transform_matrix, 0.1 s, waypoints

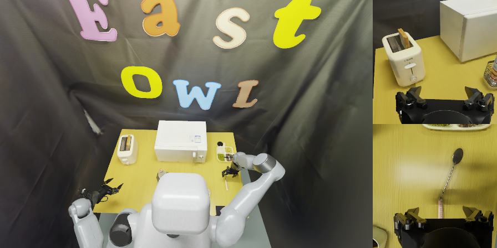R 415 -388 65, -7 12 -99, 6 -99 -12, 89. L 297 451 231, 76 -31 -58, -39 -92 -2, 89. Camera -72 -51 1382, 62 2 -78, 3 -100 0
right matrix: 0.995 0.063 -0.075 0.415 0.071 -0.990 0.119 -0.388 -0.066 -0.123 -0.990 0.065; gripper: 0.089
left matrix: 0.528 -0.387 0.756 0.297 -0.235 -0.922 -0.308 0.451 0.816 -0.015 -0.577 0.231; gripper: 0.089

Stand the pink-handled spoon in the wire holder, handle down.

right matrix: 0.995 0.063 -0.078 0.414 0.072 -0.991 0.114 -0.389 -0.070 -0.119 -0.990 0.064
